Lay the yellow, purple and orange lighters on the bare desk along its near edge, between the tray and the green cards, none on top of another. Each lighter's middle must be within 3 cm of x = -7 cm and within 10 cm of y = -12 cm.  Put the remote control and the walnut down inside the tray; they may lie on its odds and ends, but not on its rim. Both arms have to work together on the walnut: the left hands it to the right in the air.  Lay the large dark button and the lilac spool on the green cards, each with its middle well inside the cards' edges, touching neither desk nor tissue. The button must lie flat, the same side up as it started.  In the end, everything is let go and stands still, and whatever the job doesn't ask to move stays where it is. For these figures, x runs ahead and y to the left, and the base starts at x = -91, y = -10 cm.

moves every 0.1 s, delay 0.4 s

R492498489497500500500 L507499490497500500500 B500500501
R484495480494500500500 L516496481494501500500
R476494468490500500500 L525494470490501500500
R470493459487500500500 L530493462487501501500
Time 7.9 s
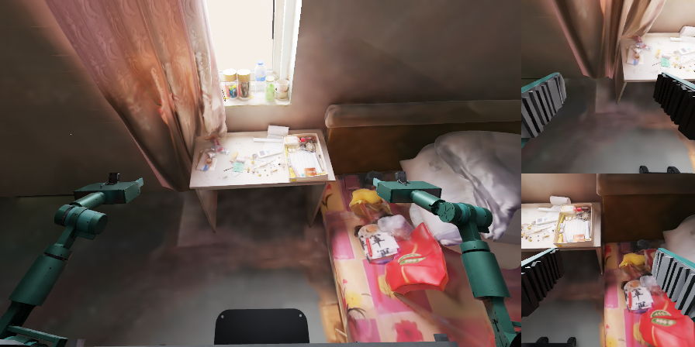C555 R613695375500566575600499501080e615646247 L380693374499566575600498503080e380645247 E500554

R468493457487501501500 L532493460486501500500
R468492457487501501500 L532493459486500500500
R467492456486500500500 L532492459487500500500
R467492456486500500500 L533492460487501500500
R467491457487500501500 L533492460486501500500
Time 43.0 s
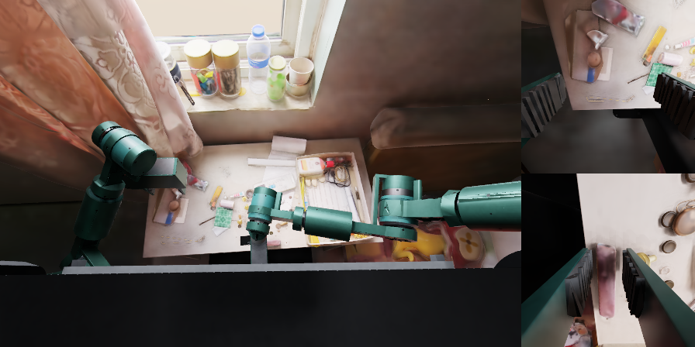C568 R498713273499600501496499600027e567622272 L434672306499600500600501502080e411633253 E500568

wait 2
R500485500
R500469500
R504459501500501500508
R508453502500503500508
R519471504500517500500
R527490506500531500500
R534499506500533499500
R535501506500533499500
R536502506500533499500
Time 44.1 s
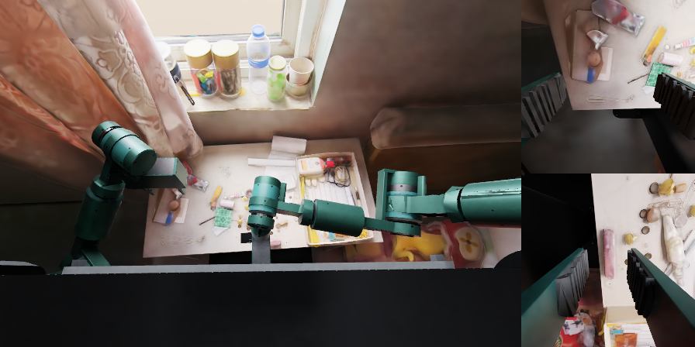C568 R501693274497600501508499600034e572624273 L434672306499600500600501502080e411633253 E500568

R536502507500533500500
R536501506500534500500e530510486
R537501506499534500500e528509484
R536501507499533500500
R536502506500533499500
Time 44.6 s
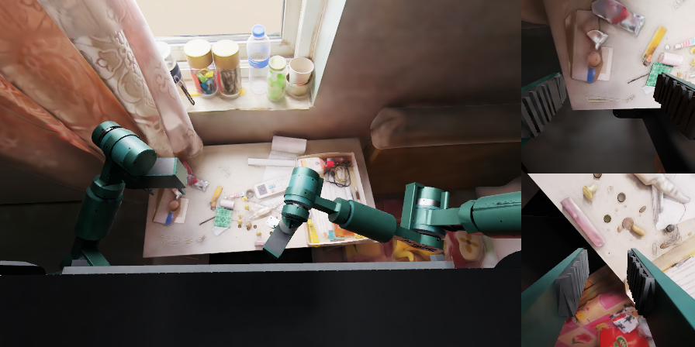C568 R519693278499600501567499574034e586631266 L434672306499600500600501502080e411633253 E500568

R532503505500530499500
R528504504500528500500
R517511502500516500500
R507519500499503500500
R502512500
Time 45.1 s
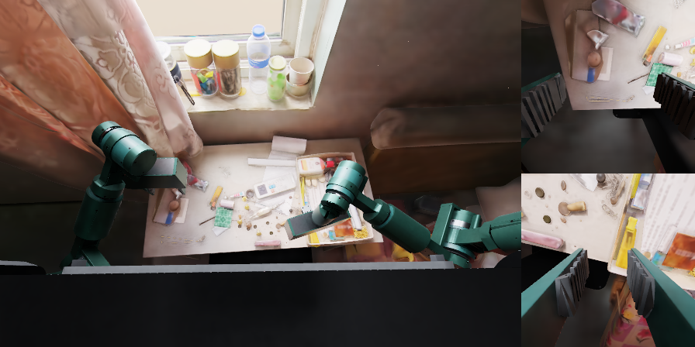C568 R538693282500600501598499520034e599634257 L434672306499600500600501502080e411633254 E500568

R501503500
hold
hold
R501504497501500500472
R502507493501500500472
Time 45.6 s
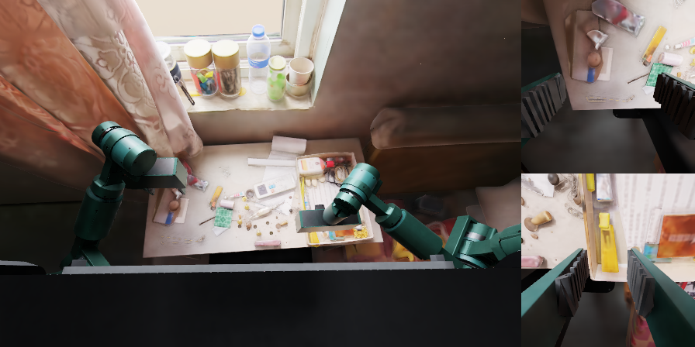C568 R543699283501600500600499506034e604635252 L434672306499600500600501502080e411633254 E500568

R503510493500500500482
R503512494500500500493
R502516497
R501520499
R500516500
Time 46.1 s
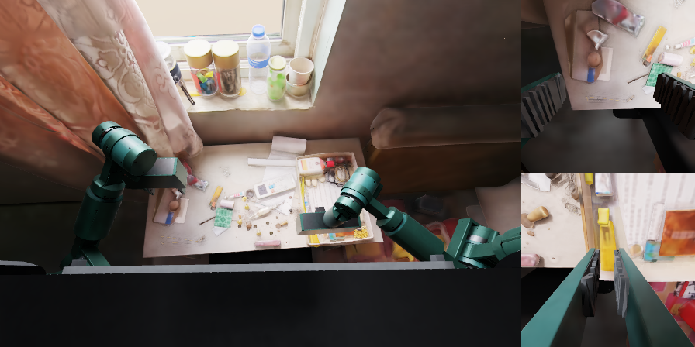C568 R543701281500600501600500506007e605635250 L434672306499600500600501502080e411633254 E500568

R500510500
R500505500
hold
hold
hold
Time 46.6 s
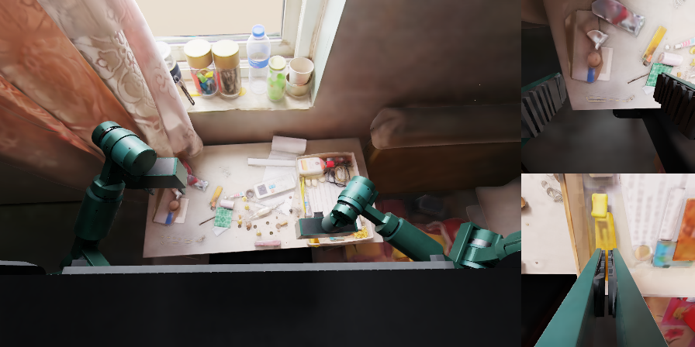C568 R544709280500600501600500506004e606635249 L434672306499600500600501502080e411633254 E500568

hold
R500502500
R500504500
R500504500
R500504500
R500503500
R504501500
